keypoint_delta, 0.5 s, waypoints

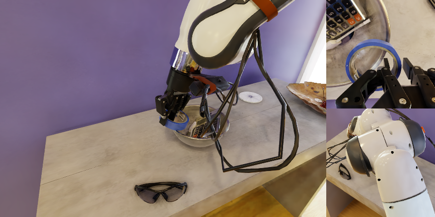R 6 334 462, -29 96 -4, -69 -24 -68, 31. Camera 439, -1 53 84, 100 2 0

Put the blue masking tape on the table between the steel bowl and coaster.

R500500501499498498505501504
